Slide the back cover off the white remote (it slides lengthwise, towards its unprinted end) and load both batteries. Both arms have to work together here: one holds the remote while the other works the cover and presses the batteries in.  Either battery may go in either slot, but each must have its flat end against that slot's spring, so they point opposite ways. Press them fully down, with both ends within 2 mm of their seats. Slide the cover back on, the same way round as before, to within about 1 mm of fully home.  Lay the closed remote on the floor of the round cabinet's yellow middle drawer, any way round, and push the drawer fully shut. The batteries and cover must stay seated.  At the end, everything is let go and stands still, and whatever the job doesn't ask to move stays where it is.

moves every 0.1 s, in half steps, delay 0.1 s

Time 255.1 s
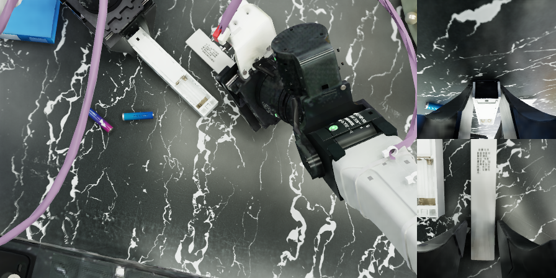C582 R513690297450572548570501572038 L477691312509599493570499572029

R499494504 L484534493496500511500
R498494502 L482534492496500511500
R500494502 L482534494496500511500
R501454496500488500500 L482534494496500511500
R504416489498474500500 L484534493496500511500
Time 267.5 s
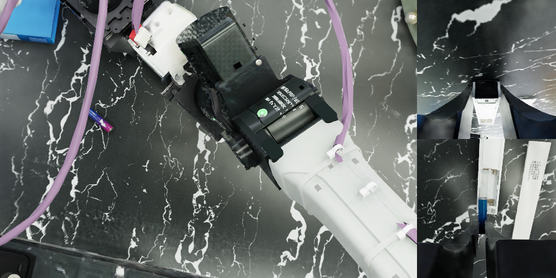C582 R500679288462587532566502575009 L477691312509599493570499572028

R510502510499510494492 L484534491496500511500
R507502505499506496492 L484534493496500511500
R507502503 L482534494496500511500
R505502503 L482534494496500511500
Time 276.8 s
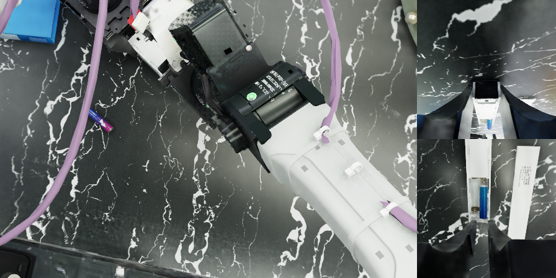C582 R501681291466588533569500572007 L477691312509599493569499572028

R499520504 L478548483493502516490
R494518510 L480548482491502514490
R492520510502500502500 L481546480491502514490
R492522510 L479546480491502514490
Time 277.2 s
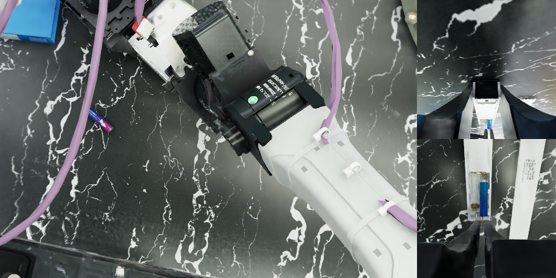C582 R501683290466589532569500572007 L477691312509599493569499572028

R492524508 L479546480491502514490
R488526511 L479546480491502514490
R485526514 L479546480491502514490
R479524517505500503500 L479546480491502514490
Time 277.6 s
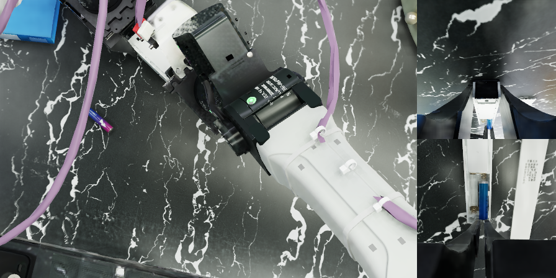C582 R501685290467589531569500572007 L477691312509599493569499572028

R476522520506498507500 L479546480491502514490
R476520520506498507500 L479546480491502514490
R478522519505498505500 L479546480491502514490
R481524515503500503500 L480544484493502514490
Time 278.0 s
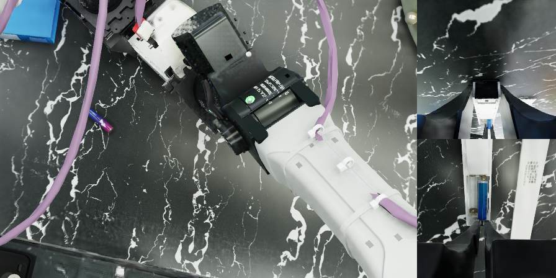C582 R501686290467589531569500572007 L477691312509599493569499572028

R486526509500500500500 L480540486492502512490
R489530507498500498500 L479538490494502512490
R493532504495500497500 L480534492496500511490
R494534501495500495500 L480534494496500511490
R494534501495500495500 L482534494496500511490
R494534501495500495500 L482534494496502511490
R494534501495500495500 L482534494496502511490
R494534501495500495500 L482534494496502511490
R494534501495500495500 L482534494496502511490
R494534501495500495500 L482534494496502511490
R494534501495500495500 L482534494496502511490
R494534501495500495500 L482534494496502511490
R498510500500502500494 L480540492497502513490
R502486500507502503494 L475546491495502515490
R491484506505500505500 L475548491496502517490
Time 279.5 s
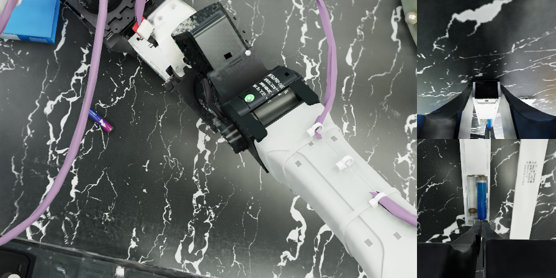C582 R502686290467589532569500572002 L477691312509599493569499572028

R483482514 L473548492496502517490
R479484517 L473548492496502517490
R479484517 L472548492496500517490
R481488517 L473548492496500517490
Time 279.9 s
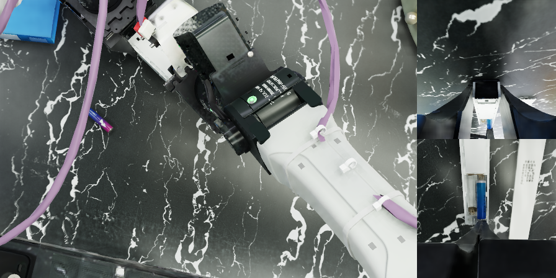C582 R502685290467589532569500572000 L477691312509599493569499572028

R483494514 L473548492496502517490
R484502512 L473548492496502517490
R487512507500500500500 L472548492496502517490
R492524500498500498500 L472548492496502517490
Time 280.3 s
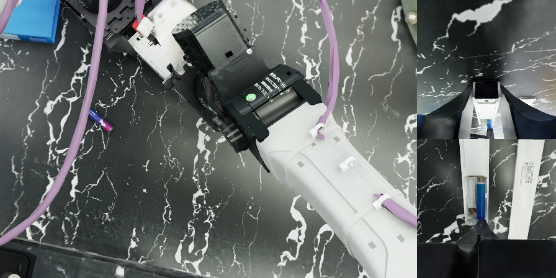C582 R501684291467589532569500572000 L477691312509599493569499572028

R497534495495500495500 L472548492496500517490
R502542489490500494500 L473548492496502517490
R505548487490500492500 L473548492496502517490
R507550484488500492500 L473548492496502517490
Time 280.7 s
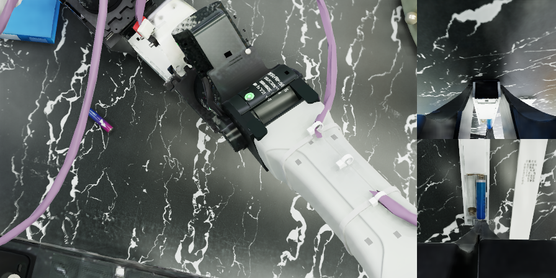C582 R502686290468589531569500572000 L477691312509599493569499572028

R508556480488500491500 L472548492496500517490
R508554482488500491500 L472548492496500517490
R506552482488500492500 L472548492496502517490
R506542488490502494500 L475546491495502515490
R502536491493502495500 L475544491495502515490
R499532494495500495500 L478540493497502515490
R497526497495500497500 L480540492497502513490
R496522501498500498500 L480538492497500513490
R495516503 L480536494497500513490
R491512506500500500500 L480534494496500511490
R491512506 L480534494496502511490
R491512506 L480534494496502511490
R491512506 L482534494496502511490
R491512504 L482534494496502511490
R491512504 L482534494496502511490
R491512506 L482534492496502511490
R493512506 L484534493496502511490
R493512506 L484534491496502511490
R493512506 L482534494496502511490
R497488503500500500517 L482534494496500511490
R500466500500500500517 L482534494496500511490
R497464505505500503516 L482534494496502511490
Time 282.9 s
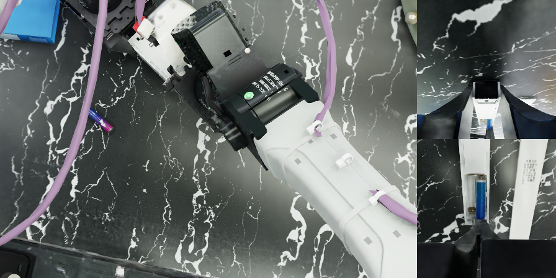C582 R502686290468590530569500572008 L477691312509599493569499572028

R490462510510500506500 L482534494496502511490
R490468509510500506500 L482534494496502511490
R490468509510500506500 L482534494496502511490
R490468509510500506500 L482534494496502511490
R492468508510500506500 L482534494496502511490
R492468510510500506500 L484534491496502511490
R492470510508500506500 L484534491496502511490
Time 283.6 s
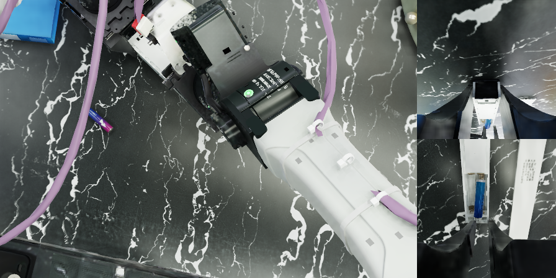C582 R502684290468590530569500572017 L477691312509599493569499572028

R494476508507500505500 L482534494496502511490
R495488505 L482534494496500511490
R497496503 L482534494496500511490
L482534494496502511490
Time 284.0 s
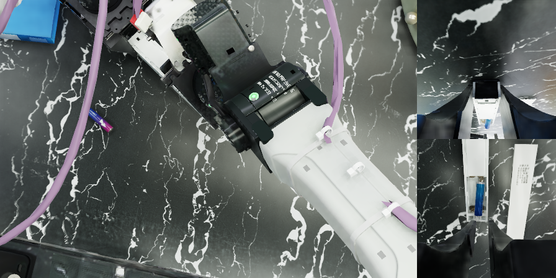C582 R501681291466588534569499572017 L477691312509599493569499572028

L482534494496502511490
L482534494496502511490
R493504504500500500508 L484534493496502511490
R487506505498500500508 L482534494496502511490
R485508507498500500506 L482534494496502511490
R487510505 L482534494496500511490
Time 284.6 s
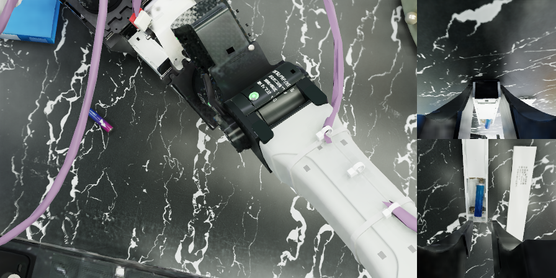C582 R500679293465587535569499572024 L477691312509599493569499572028

R491518498 L482534494496502511490
R495530495493502497500 L482534494496502511490
R495536495493502497500 L482534494496502511490
R495542495493500497500 L484534491496502511490
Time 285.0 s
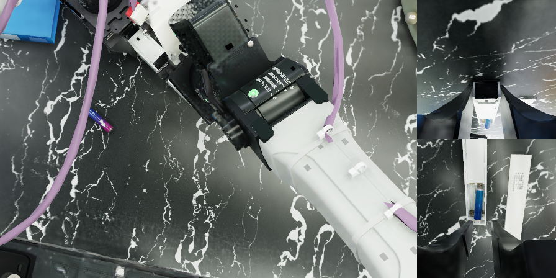C582 R499678293464586536569499572024 L477691312509599493569499572028

R494548493493500495500 L484534491496502511490
R498550490493500495500 L482534494496502511490
R499546488492500494500 L482534494496500511490
R501542487493500495500 L482534494496500511490
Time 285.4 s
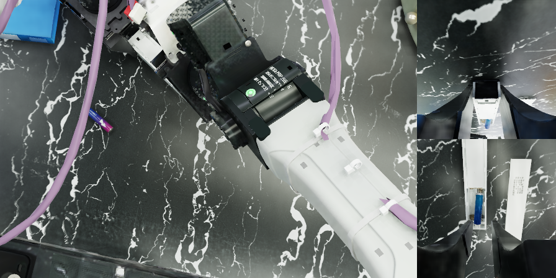C582 R498679294464586537569499572024 L477691312509599493569499572028

R503544485490500494500 L482534494496502511490
R505544485490500494500 L482534494496502511490
R504544483488500494500 L482534494496502511490
R506542482490500494500 L484534493496502511490
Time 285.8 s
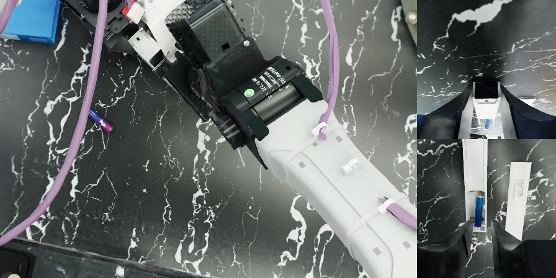C582 R498680294463586537569499572024 L477691312509599493569499572028

R505530487493500495500 L482534492496502511490
R503512493 L482534494496502511490
L482534494496500511490
R498494502 L482534494496502511490
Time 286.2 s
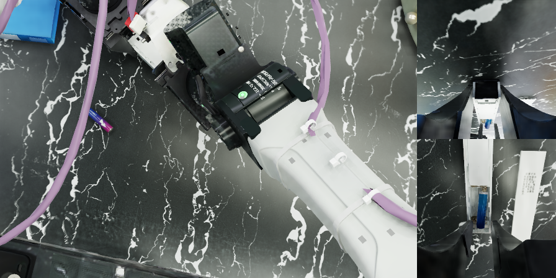C582 R499685292466588533569500572024 L477691312509599493569499572028

R498494502 L482534494496502511490
R498496502 L482534492496502511490
R498496502 L482534492496502511490
R498496502 L482534492496502511490
R498496502 L482534494496502511490
R498496502 L482534494496502511490
R498496502 L482534494496502511490
R500496502 L482534494496502511490
R500496502 L484534491496502511490
R500496502 L484534493496502511490
R498496500 L482534494496502511490
R498496500 L482534494496500511490
L482534494496500511490
L482534492496502511490
L482534494496502511490
R501496504500500500486 L482534492496502511490
R503496503500500500486 L482534494496502511490
R503496503500500500489 L482534494496502511490
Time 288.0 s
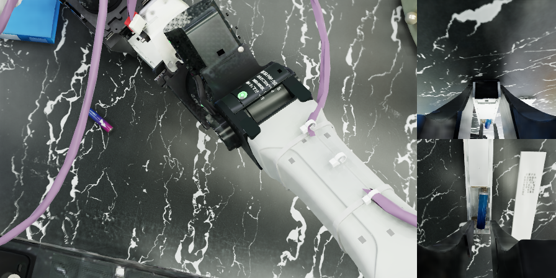C582 R499685292466588533569500572016 L477691312509599493569499572028

R503496503 L482534494496502511490
R503496503 L484534493496502511490
R503496503 L484534493496502511490
R503496503 L482534494496502511490
R501496504 L482534494496500511490
L482534494496500511490
L482534494496502511490
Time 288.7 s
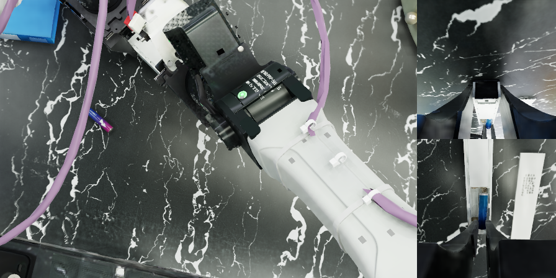C582 R498684292465588533569500572010 L477691312509599493569499572028

R502502498 L482534494496502511490
R503504495 L482534492496502511490
R503504495 L482534492496502511490
R503504497 L482534494496502511490
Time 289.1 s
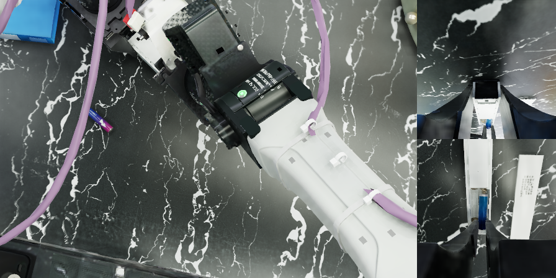C582 R498684293465588534569500572010 L477691312509599493569499572028

R502504498 L482534494496502511490
R502504500 L482534492496502511490
L484534491496502511490
L484534493496502511490
L482534494496502511490
L482534494496500511490
L482534494496500511490
R502502500500500500507 L482534494496502511490
R502502500500500500507 L482534494496502511490
R502502500500500500506 L482534494496502511490
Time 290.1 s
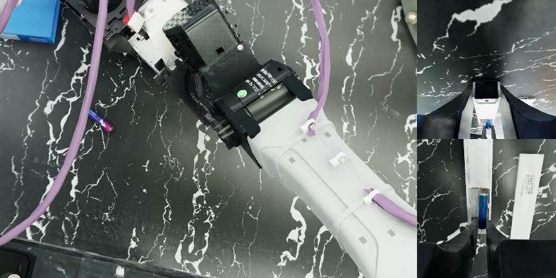C582 R498684292465588533569500572014 L477691312509599493569499572028

R502502498 L482534494496502511490
R502502500 L482534492496502511490
L484534491496502511490
L484534491496502511490
L482534494496502511490
R507488494 L482534494496500511490
R510474490 L482534494496500511490
R510474490 L482534494496502511490
R510474490 L482534494496502511490
R507474494 L482534494496502511490
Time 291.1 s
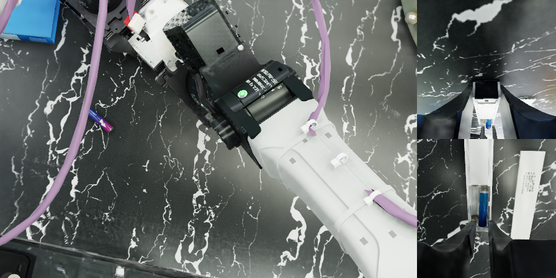C582 R499684292466588533569500572017 L477691312509599493569499572028

R507478496 L482534494496502511490
R505480497 L482534494496502511490
R505480497 L482534494496502511490
R505482497 L482534492496502511490
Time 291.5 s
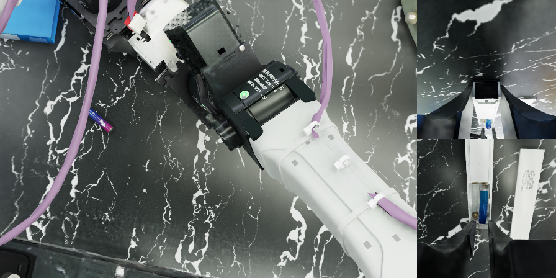C582 R499682291466588533569500572017 L477691312509599493569499572028

R504488499 L484534491496502511490
R503498497 L482534494496502511490
R502506498 L482534494496502511490
R502508498 L482534494496500511490
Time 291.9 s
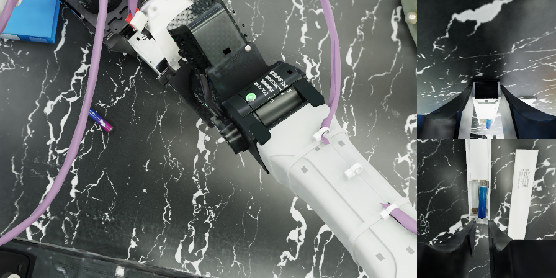C582 R500680291465587534569500572017 L477691312509599493569499572028

R500506500 L484534493496502511490
R498504500 L484534493496502511490
R498506500 L482534494496502511490
R498504500 L482534494496500511490
R500504500 L482534494496500511490
R498504500 L482534494496502511490
R498504500 L482534494496502511490
R500504500 L482534494496502511490
R500504500 L484534491496502511490
L482534494496502511490
R500504500 L482534494496502511490
L482534494496500511490
L484534491496502511490
L482534494496502511490
R498512500498502500491 L478540493497502513490
R498518500498502500491 L473546492496502517490
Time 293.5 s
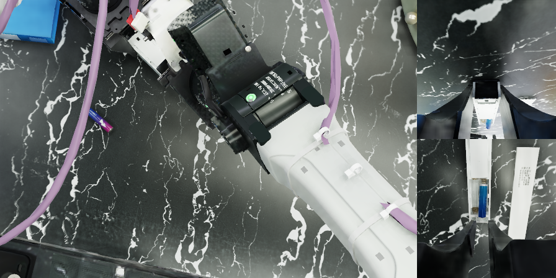C582 R500680291465588534569500572016 L477691312509599493569499572028

R498522500498502500494 L477548487493502516490
R498524502 L478548484493502516490
R495520503 L480546482491502514490
R493520506500502502500 L481546480491502514490
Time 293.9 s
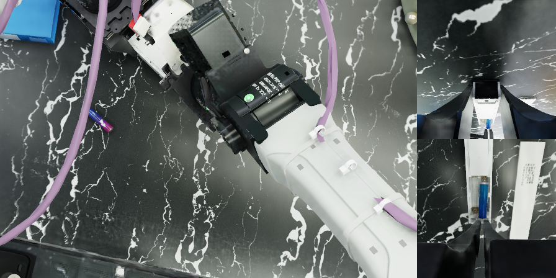C582 R501684290467589532569500572006 L477691312509599493569499572028

R493520506 L479546480491502514490
R493520504500500500500 L479546480491502514490
R493520504 L479546480491502514490
R491522504 L479546480491502514490
R486528509500500502500 L479546480491502514490
R478534513501500504500 L479546480491502514490
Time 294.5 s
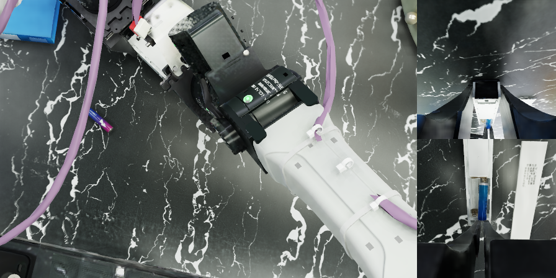C582 R500684290466589532569500572006 L477691312509599493569499572028

R480534513 L479546480491502514490
R479528515503500505500 L479546480491502514490
R477530517504500507500 L479546480491502514490
R479530517504500507500 L479546480491502514490
